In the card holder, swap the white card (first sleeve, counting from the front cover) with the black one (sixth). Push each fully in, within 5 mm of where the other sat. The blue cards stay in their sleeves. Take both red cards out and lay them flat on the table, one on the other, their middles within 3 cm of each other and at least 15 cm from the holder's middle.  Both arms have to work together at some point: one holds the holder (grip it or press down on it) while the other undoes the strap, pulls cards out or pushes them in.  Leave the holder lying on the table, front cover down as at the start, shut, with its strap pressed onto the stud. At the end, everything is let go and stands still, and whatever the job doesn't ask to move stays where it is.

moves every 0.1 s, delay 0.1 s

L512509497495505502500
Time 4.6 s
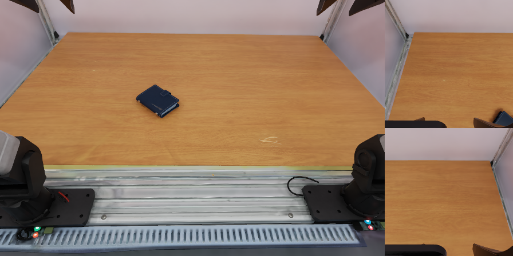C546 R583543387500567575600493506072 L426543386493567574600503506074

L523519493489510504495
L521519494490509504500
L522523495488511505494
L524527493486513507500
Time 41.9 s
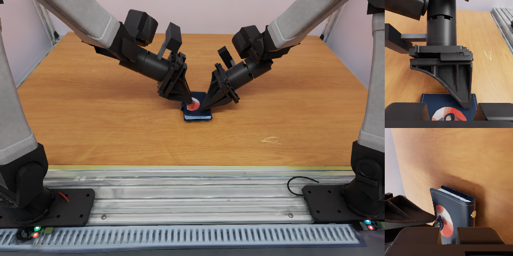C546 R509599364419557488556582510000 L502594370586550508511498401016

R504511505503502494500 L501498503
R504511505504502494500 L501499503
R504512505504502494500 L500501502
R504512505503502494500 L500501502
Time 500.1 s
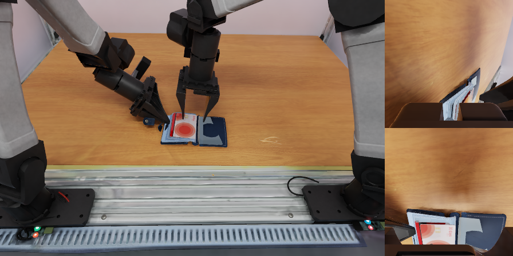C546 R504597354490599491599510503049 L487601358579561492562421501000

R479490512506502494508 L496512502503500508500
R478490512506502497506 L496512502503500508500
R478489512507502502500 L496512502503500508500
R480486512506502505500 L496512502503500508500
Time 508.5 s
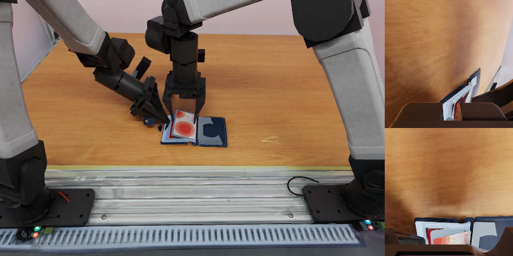C546 R498599355501600495600499502049 L487601358578561492562421501000

R500503500 L496511502503500507500
R500503500499500499495 L496511502503500507500
R500503500500500499505 L496511502503500507500
R500503500 L496511502503500507500
R500503500 L496511502503500507500
R500503500 L496511502503500507500
R500503500 L496511502503500507500
R500503500 L496511502503500507500
R500503500 L496511502503500507500
R501503500 L496511502503500507500
R501503500 L496511502503500507500
R500503500 L496511502503500507500
R500503500 L496511502503500507500
R501503500 L496511502503500507500
R501503500 L496511502503500507500
R501503500 L496511502503500507500
R501503500 L496511502503500507500
R501503500 L496511502503500507500
R501503500 L496511502503500507500
R501503500 L496511502503500507500
R501503500 L496511502503500507500
R500503500500500500514 L496511502503500507500
R500503500500500501500 L496511502503500507500
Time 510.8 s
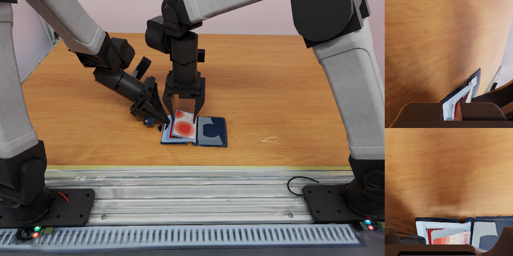C546 R498599355501600495600499502049 L487601358578561492562421501000

R500503500 L496511502503500507500
R500502499500500502490 L496511502503500507500
R499500500500500505495 L496511502503500507500
R499500499500500508492 L496511502503500507500
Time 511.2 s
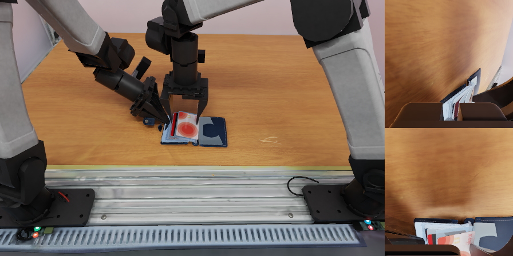C546 R498600355500600495600500502057 L487601358578562492562421501000

R501501498500499507500 L496511502503500507500
R502501498500499507500 L496511502503500507500
R502501498500499507500 L496511502503500507500
R502501498500499508500 L496511502503500507500
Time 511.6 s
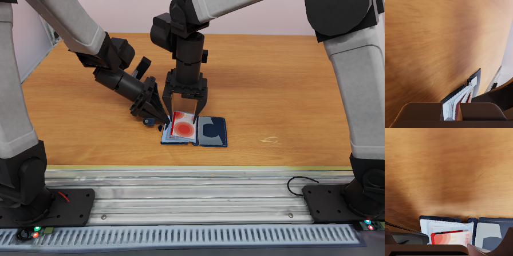C546 R497599355492600496600509502053 L487601358578562492562421501000

R502501498500499508500 L496511502503500507500
R502501498500499508500 L496511502503500507500
R502501497500498507500 L496511502503500507500
R502501497500498506500 L496511502503500507500
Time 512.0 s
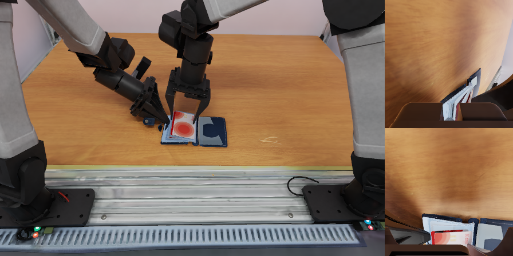C546 R497599355483599496599517501053 L487601358578562492562421501000

R502501498500498506500 L496511502503500507500
R503501498501498506500 L496511502503500507500
R503501498501498504500 L496511502503500507500
R503502498 L496511502503500507500
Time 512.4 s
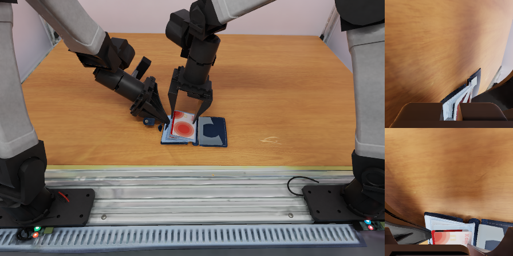C546 R498598355475597495597525500053 L487601358578562492562422501000

R502502498 L496511502503500507500
R503502499 L496511502503500507500
R503503499 L496511502503500507500
R503503499 L496511502503500507500
R503503499 L496511502503500507500
R503503499 L496511502503500507500
R503503499 L496511502503500507500
R503503499 L496511502503500507500
R503503499 L496511502503500507500
R503503499 L496511502503500507500
R503503499 L496511502503500507500
R503503499 L496511502503500507500
R503503499 L496511502503500507500
R503503499 L496511502503500507500
R503503499 L496511502503500507500
R503503499 L496511502503500507500
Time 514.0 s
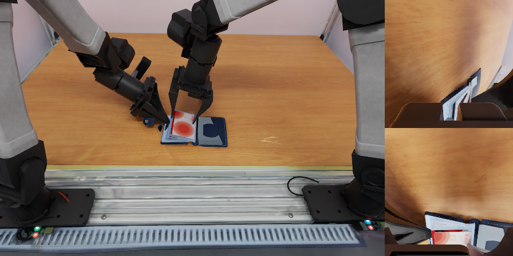C546 R498598355474596495596526500053 L487602358578562492562422501000

R503502499502499499495 L496511502503500507500
R503502498502499499495 L496511502503500507500
R502502499 L496511502503500507500
R501502499 L496511502503500507500
R501502499 L496511502503500507500
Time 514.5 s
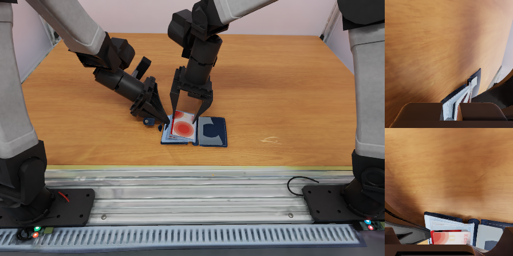C546 R498598355474596495597526500049 L487602358578562492562422501000

R502502499 L496511502503500507500
R502502499502499499495 L496511502503500507500
R502502499502499499495 L496511502503500507500
R501502499502499499495 L496511502503500507500
R502502499502499499505 L496511502503500507500
R502502499 L496511502503500507500
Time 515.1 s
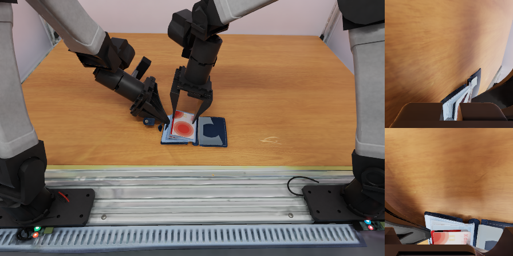C546 R498598355474596495596527500048 L487602358578562492562422501000

R502502499 L496511502503500507500
R502502499 L496511502503500507500
R502502499 L496511502503500507500
R502502499 L496511502503500507500
R502502499 L496511502503500507500
R502502499 L496511502503500507500
R502502499 L496511502503500507500
R502502499 L496511502503500507500
R502502499 L496511502503500507500
R502502499 L496511502503500507500
R502502499 L496511502503500507500
R502502499 L496511502503500507500
R502502499 L496511502503500507500
R502502499 L496511502503500507500
R502502499 L496511502503500507500
R502501499502499503500 L496511502503500507500
R503500499502499506500 L496511502503500507500
R503499498502499509500 L496511502503500507500
R504499498502499509500 L496511502503500507500
R504499498502499509500 L496511502503500507500
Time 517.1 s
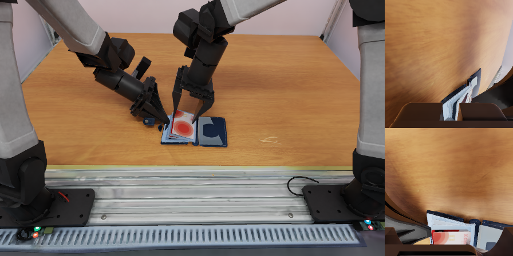C546 R498598355466594496594534501048 L487602358578562492562422501000

R504498498502499509500 L496511502503500507500
R504498498502499510500 L496511502503500507500
R505498498502499510500 L496511502503500507500
R505498498502499509500 L496511502503500507500
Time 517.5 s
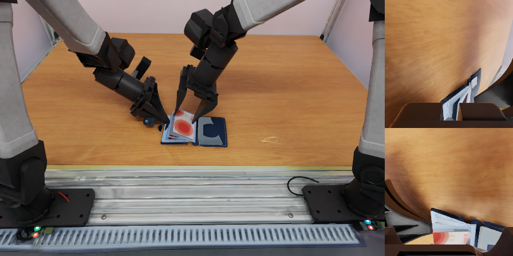C546 R498598355454589496589546501048 L487602358578562492562422501000

R505498498502499509500 L496511502503500507500
R505497498502499509500 L496511502503500507500
R505497498502500509500 L496511502503500507500
R505497498502500508500 L496510502503500507500
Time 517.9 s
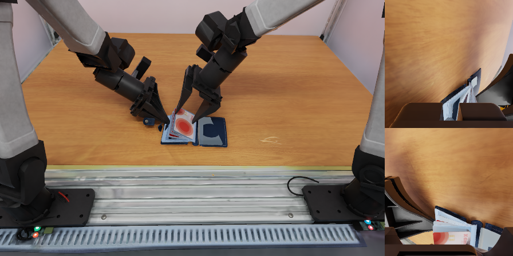C546 R498597355443582496582557501048 L487602358578562492562422501000

R505497498502500508500 L496511502503500507500
R505497498502500509500 L496511502503500507500
R505496498502500509500 L496511502503500507500
R505496498502501508500 L496511502503500507500
